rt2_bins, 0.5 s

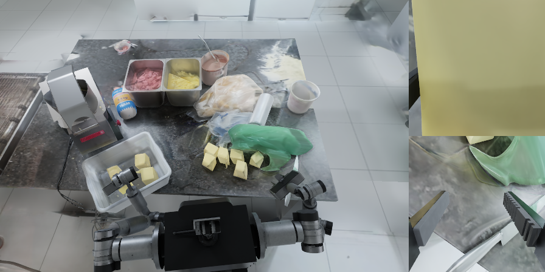R 317 -399 117, 56 1 -83, 48 -82 31, 53. L 384 444 102, 36 24 -90, 57 -82 2, 71. Camera -150 2 1313, 55 -2 -83, -9 -100 -3

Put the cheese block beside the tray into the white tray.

0 128 128 128 128 128 128 111 124 142 85 128 134 110 167
